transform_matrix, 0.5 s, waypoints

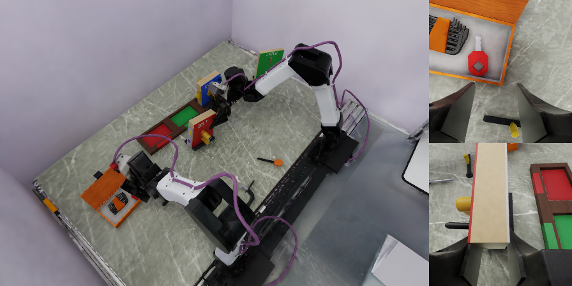R 389 -16 93, 7 99 -14, 100 -8 -4, 30. L 387 321 64, 65 13 -75, 30 -95 9, 57. Camera -47 446 939, 36 -41 -84, -75 -67 0
right matrix: 0.050 0.996 0.074 0.389 0.141 -0.081 0.987 -0.016 0.989 -0.039 -0.145 0.093; gripper: 0.030
left matrix: 0.700 0.301 0.648 0.387 0.287 -0.949 0.131 0.321 0.654 0.095 -0.750 0.064; gripper: 0.057

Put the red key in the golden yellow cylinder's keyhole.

right matrix: 0.046 0.995 0.094 0.393 0.143 -0.100 0.985 -0.016 0.989 -0.032 -0.147 0.092; gripper: 0.000
left matrix: 0.741 0.240 0.627 0.394 0.195 -0.971 0.141 0.344 0.643 0.018 -0.766 0.066; gripper: 0.056
